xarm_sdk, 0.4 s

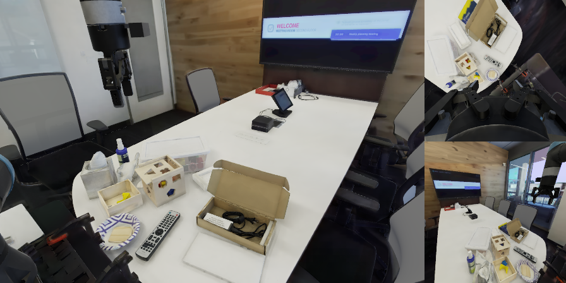R 353 -4 507, 2 0 -100, -71 -70 -1, 85. Camera 84 -487 650, 69 56 -46, 62 -78 -2
arm.set_servo_cartesian([352.9, -4.1, 507.3, -179.4, -1.0, -45.3])
arm.set_gripper_position(849)

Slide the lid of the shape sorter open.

arm.set_servo_cartesian([444.6, -2.6, 462.4, -177.7, -4.2, -58.1])
